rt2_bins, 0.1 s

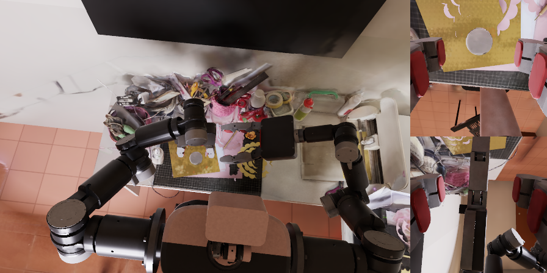R 361 9 218, -4 86 -50, -100 -4 0, 106. L 350 117 99, -5 0 -100, 5 -100 0, 106. Camera 6 58 1296, 33 2 -94, 11 -99 1

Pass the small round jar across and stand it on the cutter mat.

0 128 128 128 128 128 128 1 128 127 126 128 128 128 0
